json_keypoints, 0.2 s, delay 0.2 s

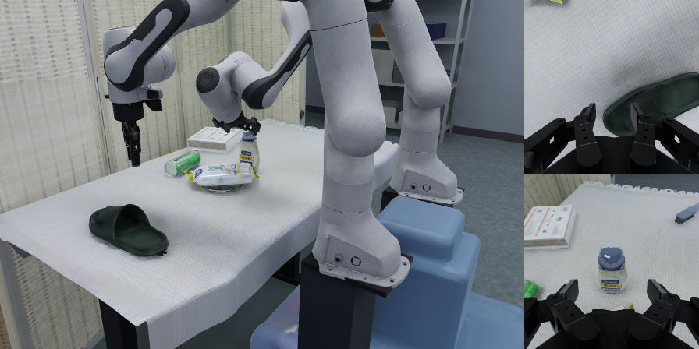R 492 13 171, 25 -73 -64, -95 -31 -2, 85. L 556 396 177, 0 0 -100, -88 48 0, 45. Camera -375 1088 573, 55 -75 -37, -81 -59 0
{"right": {"points": [462.4, 100.7, 247.4, 542.1, 29.5, 171.9, 442.7, -3.1, 170.1]}, "left": {"points": [556.0, 396.8, 297.1, 527.9, 412.0, 177.0, 584.7, 380.9, 177.2]}}

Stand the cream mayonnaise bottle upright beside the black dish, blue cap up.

{"right": {"points": [461.3, 103.0, 246.2, 541.5, 32.0, 170.9, 441.8, -1.0, 169.0]}, "left": {"points": [555.9, 396.9, 297.0, 527.9, 411.9, 176.8, 584.8, 380.9, 177.1]}}
